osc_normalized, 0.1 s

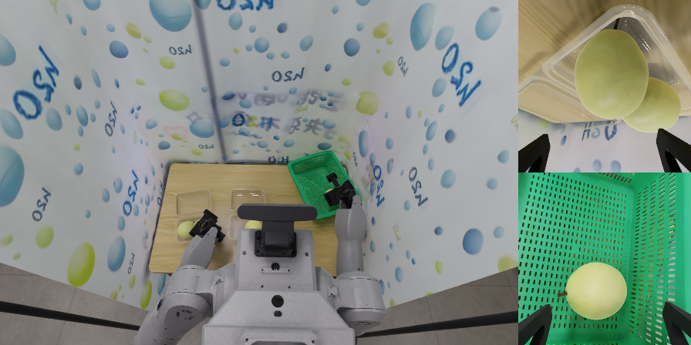R 539 -311 134, 60 4 -80, 44 -85 28, 89. L 359 319 116, 42 40 -82, -83 53 -17, 83. Camera -115 30 1343, 53 2 -85, 3 -100 -1

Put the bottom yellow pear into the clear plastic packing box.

[0.007, -0.020, -0.013, -0.006, 0.014, -0.019, -0.99, 0.000, 0.000, 0.000, 0.000, 0.000, 0.000, -0.84]
